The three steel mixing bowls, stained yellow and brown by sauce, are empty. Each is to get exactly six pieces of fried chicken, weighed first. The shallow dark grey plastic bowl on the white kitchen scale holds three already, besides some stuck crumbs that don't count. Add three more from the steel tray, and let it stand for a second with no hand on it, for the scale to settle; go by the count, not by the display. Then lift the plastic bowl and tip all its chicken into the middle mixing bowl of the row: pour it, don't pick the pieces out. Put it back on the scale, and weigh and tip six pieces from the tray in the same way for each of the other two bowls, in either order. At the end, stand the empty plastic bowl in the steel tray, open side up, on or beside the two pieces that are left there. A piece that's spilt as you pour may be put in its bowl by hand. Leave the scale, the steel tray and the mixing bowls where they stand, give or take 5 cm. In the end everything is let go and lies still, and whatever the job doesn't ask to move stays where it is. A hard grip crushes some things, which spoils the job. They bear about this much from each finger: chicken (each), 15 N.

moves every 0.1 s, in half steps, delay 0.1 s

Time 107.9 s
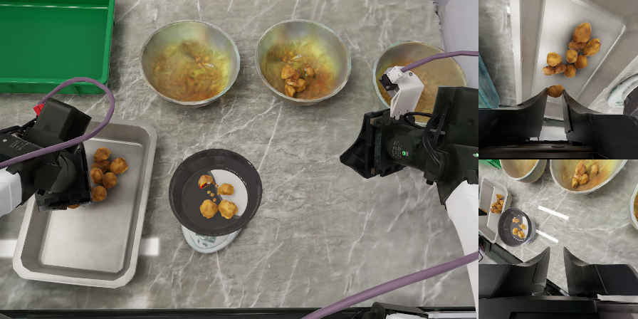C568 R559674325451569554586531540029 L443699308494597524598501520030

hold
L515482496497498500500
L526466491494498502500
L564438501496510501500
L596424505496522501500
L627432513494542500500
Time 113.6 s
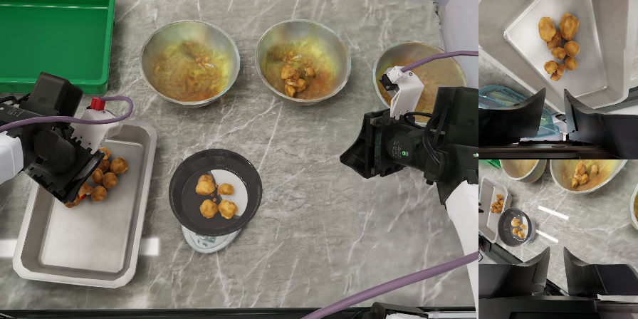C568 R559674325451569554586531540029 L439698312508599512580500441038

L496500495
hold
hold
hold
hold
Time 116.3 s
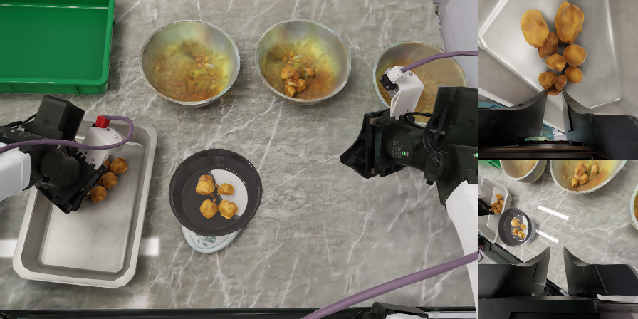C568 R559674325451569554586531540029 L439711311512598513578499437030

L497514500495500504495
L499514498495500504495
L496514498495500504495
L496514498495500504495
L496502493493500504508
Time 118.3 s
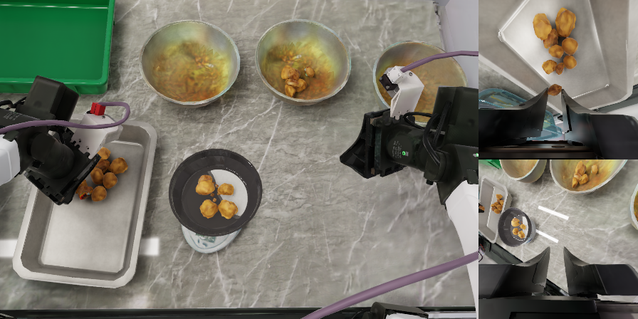C568 R559674325451569554586531540029 L439699311511599511578498437027

hold
hold
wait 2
L513484494497496503500
L528464484494494502500
L569434483496494501500
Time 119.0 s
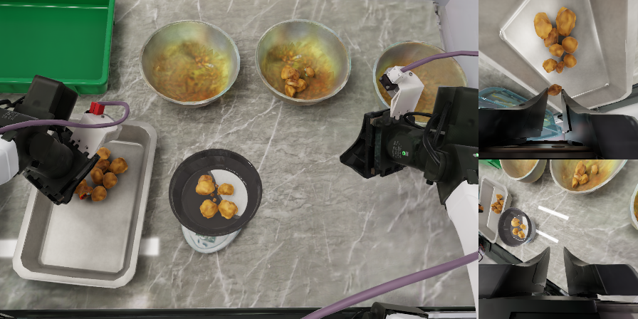C568 R559674325451569554586531540029 L439698311510599511578499437027

L605416482499496498500
L639420482502500496500
L653436483504502492500
L660468482502504493500
L663492482500504494500
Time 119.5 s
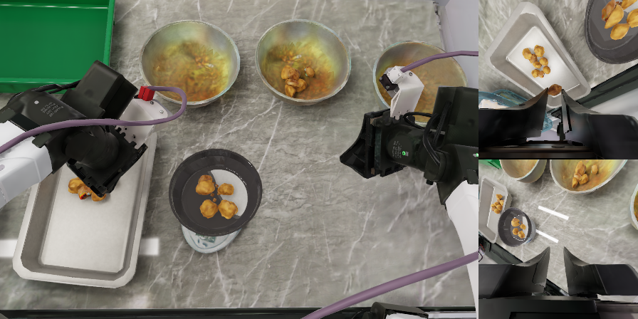C568 R559674325451569554586531540029 L467680310518597517571500430027

L663510488502506493500
L664516495505506490500
L639542500505504490500
L621566507508502491500
L580584508505498493500
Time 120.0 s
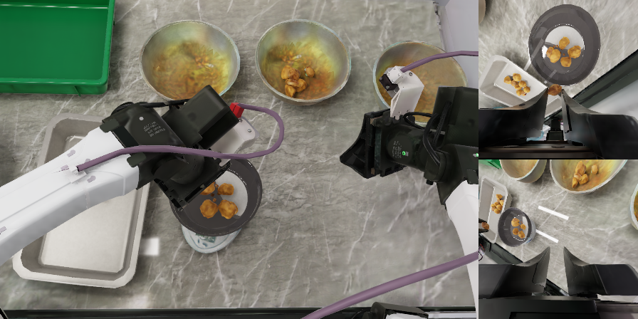C568 R559674325451569554586531540029 L495682307523596517563498423027

L552588508503496497500
L527580504
L509574498497496503500
L505558496497496503500
L504542499
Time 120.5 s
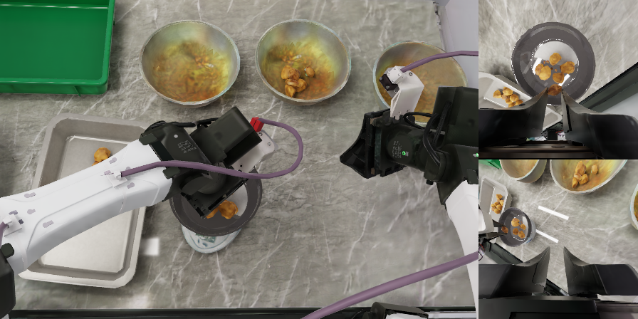C568 R559674325451569554586531540029 L500691307524595518563499423027

L506536498
L503534497
L502534496495496504500
L500534494495496504500
L499532496495498504500
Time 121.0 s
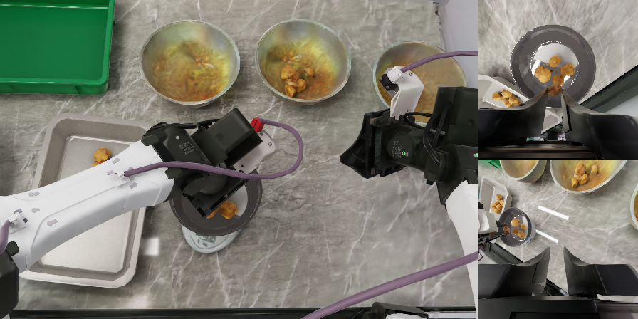C568 R559674325451569554586531540029 L501693308524595518564499423027

L499522496
L502508499
hold
L502496499
hold
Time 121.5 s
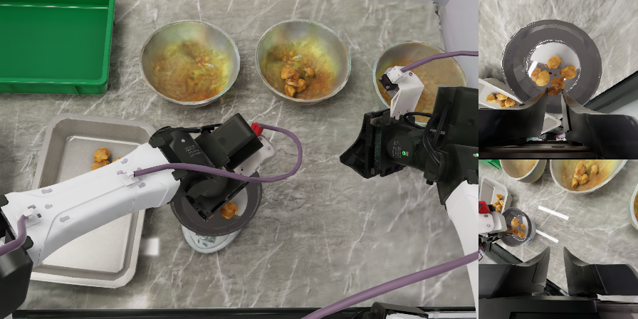C568 R559674325451569554586531540029 L501696308523596517565498424027

hold
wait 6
L488474492498506504514
L478448487495514510513
L444418495498546510510
L417386513500576506500
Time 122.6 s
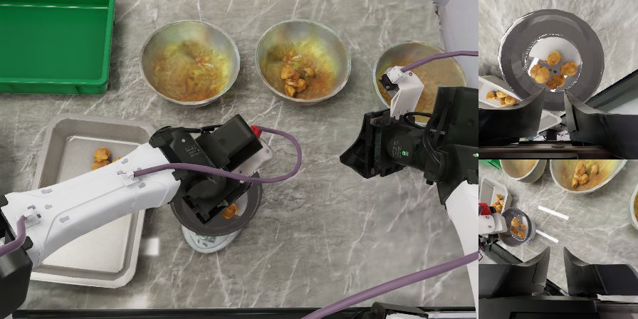C568 R559674325451569554586531540029 L498694306519597514561499421040

R474502504501492502500 L383408526503604503500
R448502507503484500500 L355438539504618505500
R397510509503466500500 L344476538504626507500
R354516511503452500500 L338508525500632513500
R347520512502450499500 L339534524498622513500
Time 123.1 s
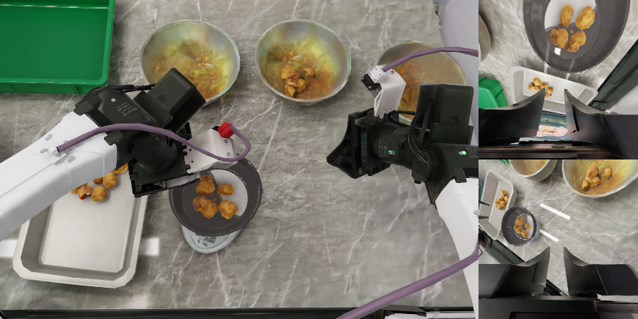C568 R547675324443569545579531553029 L473684314520598504508503400040

R360512514503456500500 L340544528499608508500
R399498520506470500500 L356554525500580503500
R426490521508480501500 L379558521500556500500
R459488519508490501500 L421548512499534496500
R477488517507496502500 L450538509500520494500
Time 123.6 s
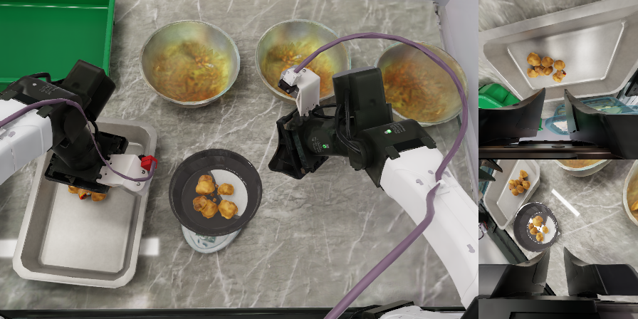C568 R527680324434570529565533569029 L445695317513599493471497404040

R490486516506500500500 L477518507500512494500
R493486516506500500500 L493508504500510494500
R493488516 L500500500500506494500
R493490514 L502500499499504496500
R493492511 L500500497498504494500
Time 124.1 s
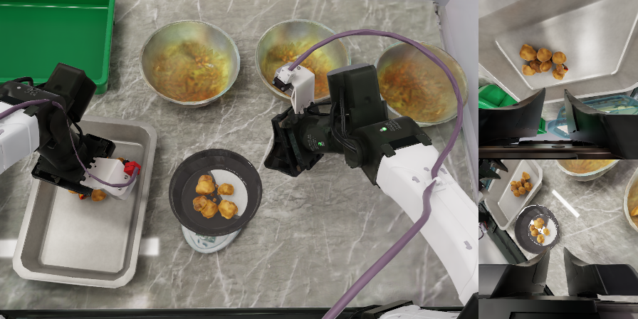C568 R526679325434569529564532570029 L441698319513599494465499406040

R495494507 L502500496498504494500
R495496504 L500500494
L500498494
L500498494
L499498496
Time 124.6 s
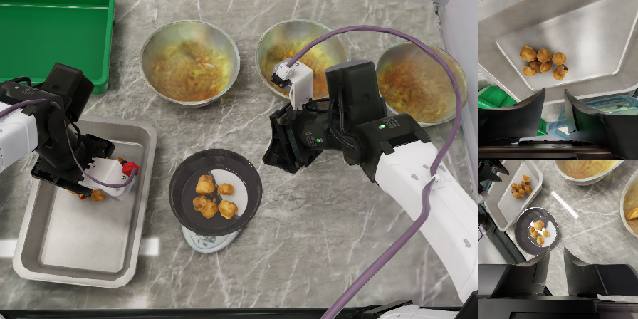C568 R525678326434569530564531570029 L441699319516599494464500407040

L499498496
L499498496
L499498496
L497498497
hold
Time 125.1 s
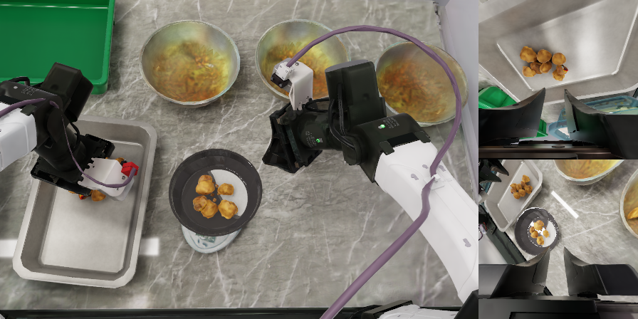C568 R525678326434569530564531570029 L441698319516598493464500407040

hold
hold
hold
R483512514504502502500
R465524530508504504500
R452548530505504503500
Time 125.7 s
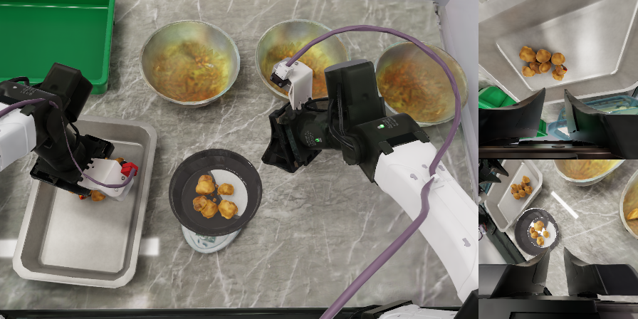C568 R524678327434568531564531570029 L441698318516598493464499407040

R450568524
R467582504500502500500
R481586490496502498500
R494572484
R498556486496502498500
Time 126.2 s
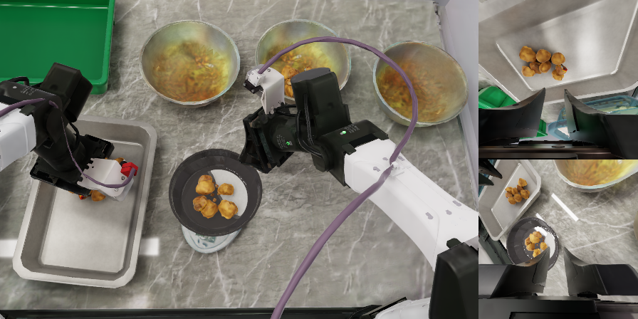C568 R515690329433567531563530571029 L441698318516598493464499407040

R501540486
R504532486
R508528485495502497494
R510526484495502497494
R510524484495502497489
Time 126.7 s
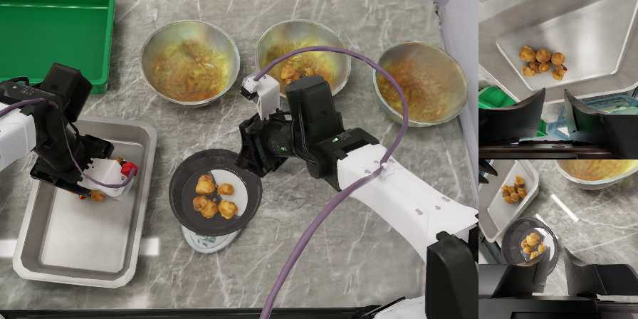C568 R515692329433567532563530571024 L441698318516598493464499407040

R510524484495500497489
R511526482493500495489
R510522484495500497491
R507514489497500497492
R503508495499500498494
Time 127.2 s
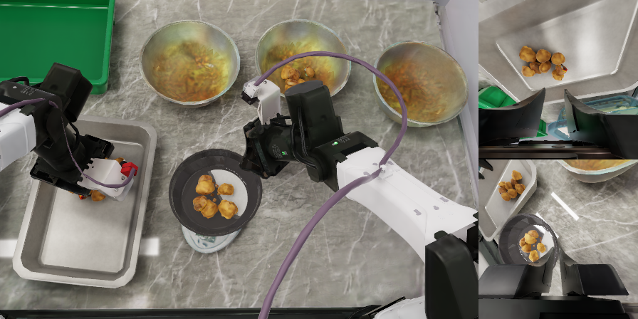C568 R516695327434568530564531570006 L441698318516598493464499407040

R502500499500500500495
hold
hold
hold
R500498500500500500504
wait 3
R510472499503500495500
R521448500507502489500
R549416505513508481500
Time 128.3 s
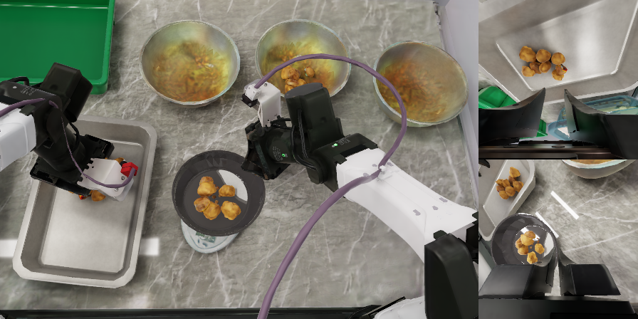C568 R516695327435569530565531570004 L441698318516598493464499407040

R574384516520510478500
R605368537530518477500
R631374552534524479500
R657404558530532477500
R664426557526534475500
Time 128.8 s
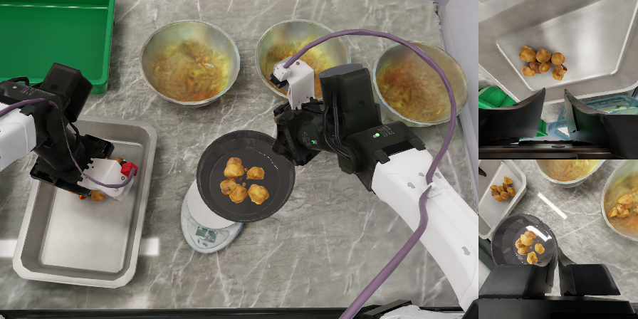C568 R534677332448571547576513564004 L441698318516598493464499407040

R668434559525536474500
R671430562525536471500
R673422565530536467500
R678416567531538463500
R681418564530540458500
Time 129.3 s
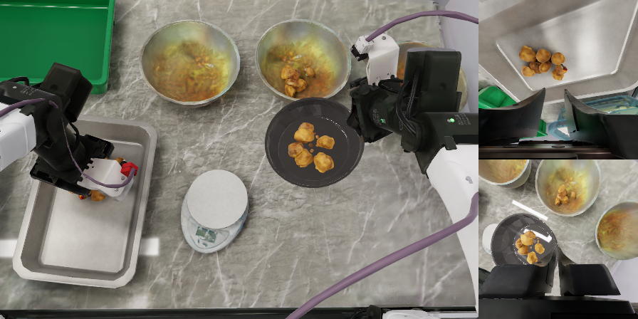C568 R563670342471572563589497545004 L441698318516598493464499407040

R685422560528544455500
R691424561525546450500
R696422564525550442500
R699414567525552434500
R702402565527554427500
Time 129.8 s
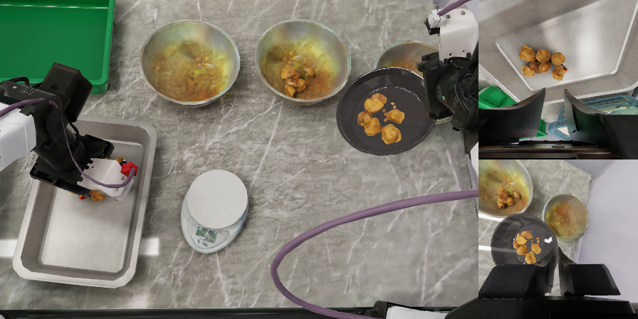C568 R598661352512567574593467515004 L441698318516598493464499407040

R694404561524554420500
R688408555520554415500
R649410557519544411500
R612408557519534411500
R555406553520518412500
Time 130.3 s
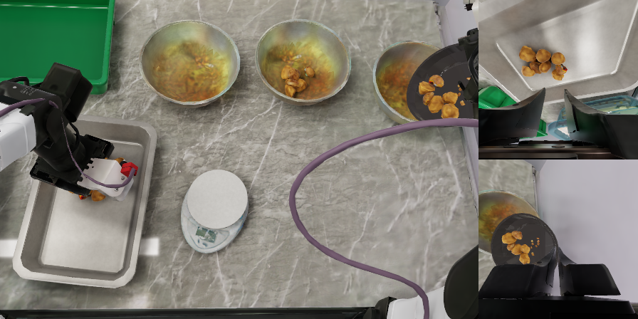C568 R626656362554549568571429494004 L441698318516598493464499407040

R510410549521506414500
R471432540518496422500
R459450535514494430500
R461454525515498435500
R460454518517500436500
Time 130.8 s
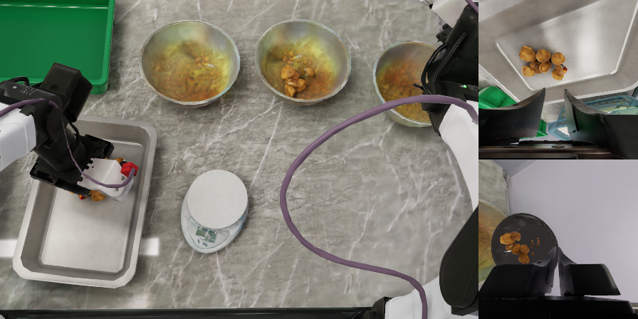C568 R621651370563521574536407496004 L441698318516598493464499407040

R457454511519500439500
R451456505519500442500
R451456497520498443500
R449458493522498445500
R447462487523498447500
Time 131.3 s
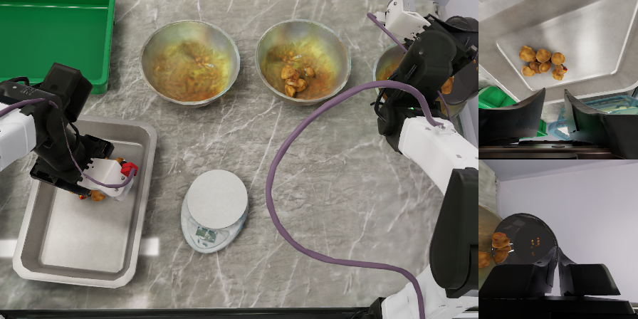C568 R611652373561501579508400495004 L441698318516598493464499407040

R445466484523498447500
R440476482521494448500
R438482482518490448500
R440490485510480453500
R438494489501472455500
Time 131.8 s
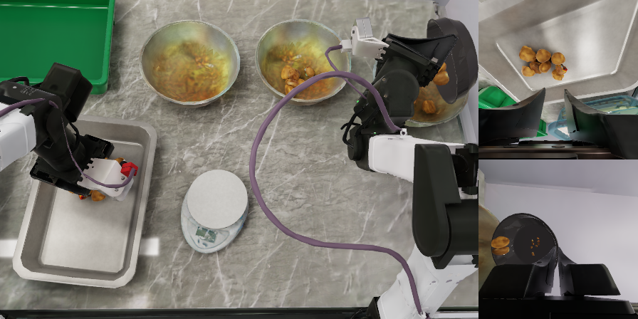C568 R599655372551480584476403492004 L441698318516598493464499407040

R459504485496474467500
R474516482493478477500
R487510488498486486500
R495496491502492490500
R497480497509496495500
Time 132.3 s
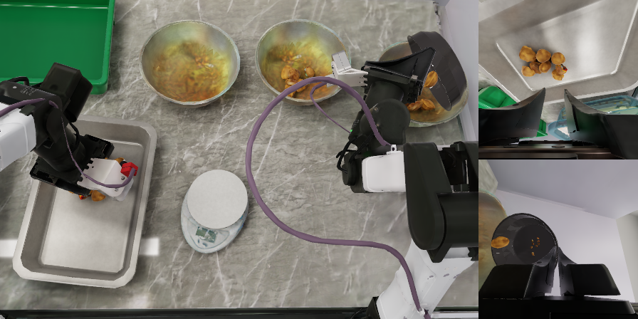C568 R593661370537482591465406495004 L441698318516598493464499407040

R500482497507498496500
R503484497507500496500
R505484496506500498500
R505486496506500498500
R506492498
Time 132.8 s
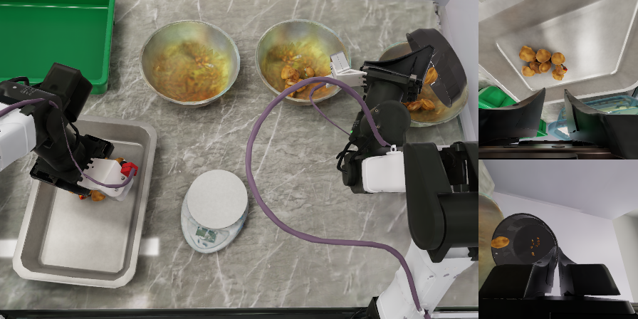C568 R592659370535480591464407493004 L441698318516598493464499407040

R506494498
R504498499
hold
hold
hold
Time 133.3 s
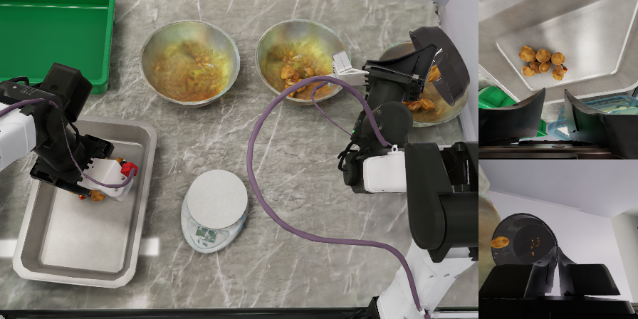C568 R593658369536477591463407491004 L441698318516598493464499407040

R488506495495484491500
R475508489490466482500
R479512481486462478500
R485500479490466479500
R483462480501476486500
R477440483506486492500
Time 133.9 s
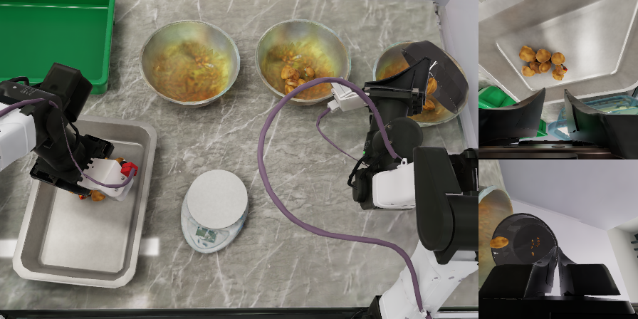C568 R592664366519485597456410495004 L441698318516598493464499407040

R492456496507492496500
R513484510
R505494503
R489484493500502500500
R485488497
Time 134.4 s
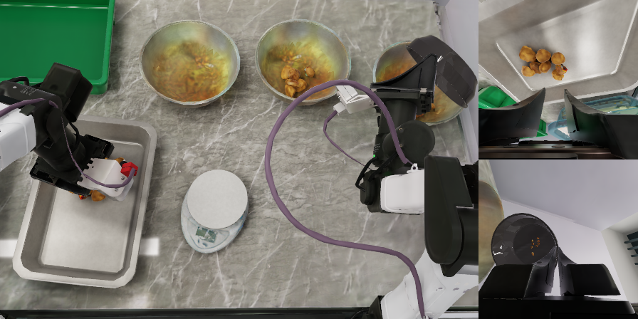C568 R593660365517482597455411491004 L441698318516598493464499407040

R491500502
hold
hold
hold
hold
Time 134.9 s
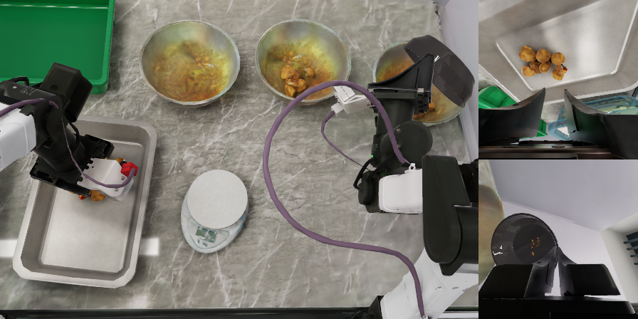C568 R591660365516482597454411491004 L441698318516598493464499407040

hold
hold
hold
R497496503
R497496503
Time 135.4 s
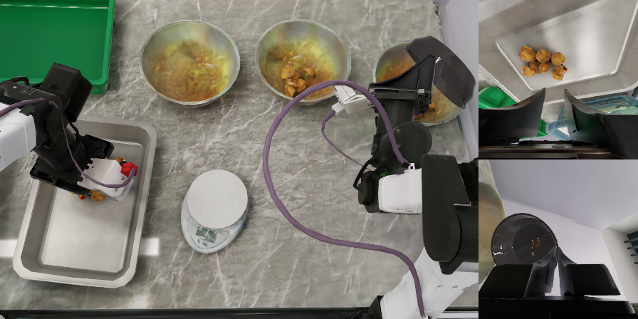C568 R592660365517482597455411491004 L441698318516598493464499407040

R497496503
R497496503
R498496501
R498496501
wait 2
R511500501494512521500
R523500502488524542500
R513494491480538572500
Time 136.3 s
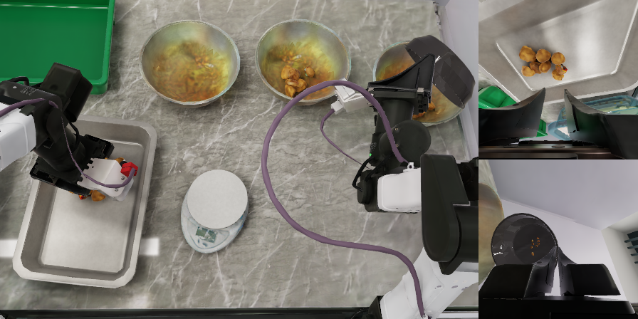C568 R592661366521484597458409494004 L441698318516598493464499407040

R505480478477550596500
R478468456472546613500
R458478441465536622500
R427520415447514626500
R392550395434492632500
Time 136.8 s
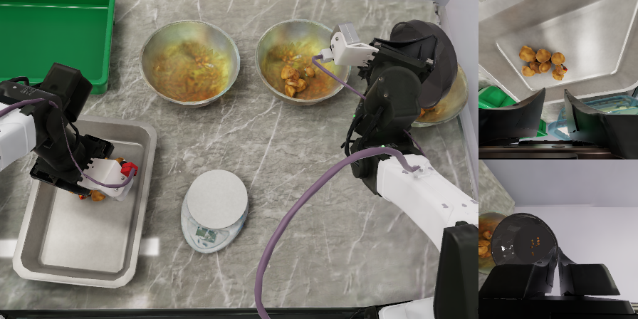C568 R586647365538502592505400500004 L441698318516598493464499407040

R355558379429476639500
R327552364427466646500
R308562361424462646500
R301584362418460638500
R312612371414462618500
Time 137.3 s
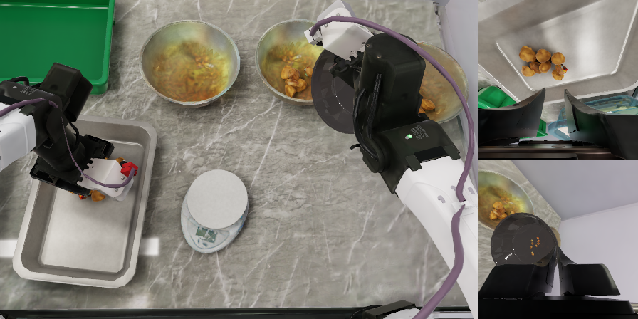C568 R563647355507541591562427528004 L441698318516598493464499407040

R331630384414466597500
R344626399422470582500
R347614412430472575500
R356622420437474564500
R367632424441474558500
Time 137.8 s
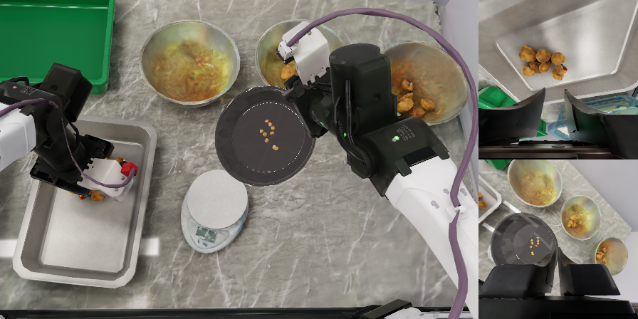C568 R533663340461564566577483562004 L441698318516598493464499407040

R392630437452480546500
R415622449462484535500
R449602465475490524500
R472590474483496514500
R492572475487498509500
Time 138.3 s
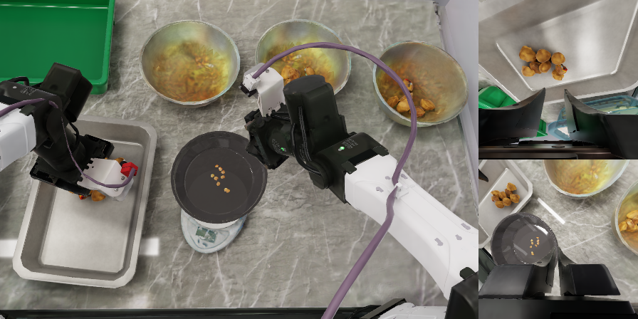C568 R517687331441567545570514570004 L441698318516598493464499407040

R498560473485498504500
R499542474487498503500
R501532476488498502500
R502526475488498502500
R502526472487498503500
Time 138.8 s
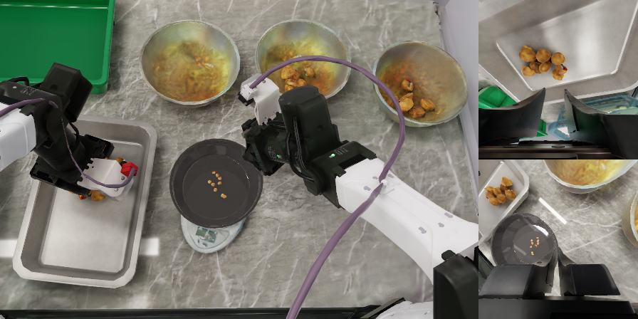C568 R516692331441567545570515570004 L441698318516598493464499407040

R504528471486498502500
R504528471486498502500
R504524473487500500500
R503516482492500499500
R504510489
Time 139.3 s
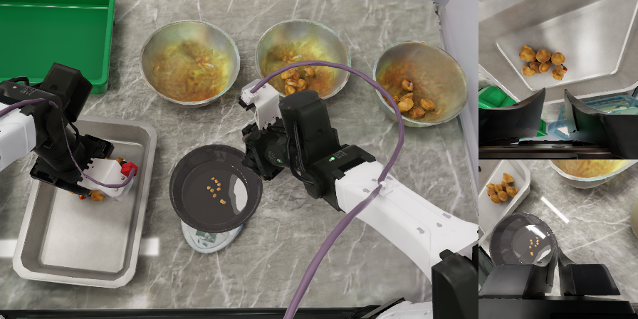C568 R516694329440568542569519570004 L441698318516598493464499407040

R502506493
R503504495
R503504495
R503504495
R503504495
R503504495
R503504495
R502504496
R503502497
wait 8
R503502495496500498526 L503512500499508496500
R506504492495500497526 L504526499499516490500
R509484492495500497522 L502542499499516490500
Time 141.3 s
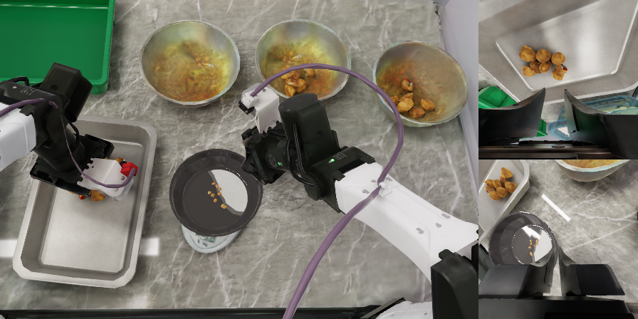C568 R517697326441571538570521568028 L441699319516598493462500407040

R508454501497498500500 L503552497498512491500
R520400514503500503500 L506550500499508493500
R527346532509502511500 L510548502498506494500
R563338541517514517500 L508542501498504494500
R604366533517524520500 L507536499496504495500
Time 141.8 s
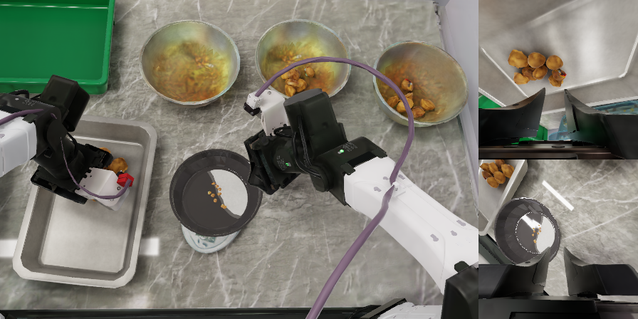C568 R523686324443575535572524565029 L440706318518598492459500409040

R640420510507530518500 L507530499496502495500
R649452499500532516500 L507528496496502495500
R634474494499528514500 L507526496496502495500
R617478495502524512500 L506526495496502495500
R582476504508516509500 L506522495495502497500
